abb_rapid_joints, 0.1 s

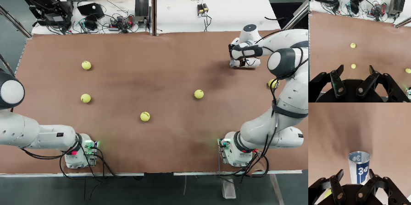R joints -9 33 -1 -107 -29 139 -75, 628 -681 63, -2 -33 -94, 100 -2 -1, 85. L joints 0 0 -2 -87 -2 90 -9, 564 507 499, 3 -4 -100, 13 -99 5, 85. Camera -97 16 1065, 35 0 -94, -1 -100 -1
T_ROB_R: MoveAbsJ [-8.9,33.0,-0.7,-106.7,-28.9,138.7,-74.5], vmax, fine, tool0;
T_ROB_R: g_MoveTo 84.6;
T_ROB_L: MoveAbsJ [0.2,-0.1,-2.2,-86.9,-2.3,90.1,-9.4], vmax, fine, tool0;
T_ROB_L: g_MoveTo 85.2;

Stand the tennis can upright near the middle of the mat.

T_ROB_R: MoveAbsJ [-8.8,37.8,-2.0,-103.9,-29.9,141.1,-72.5], vmax, fine, tool0;
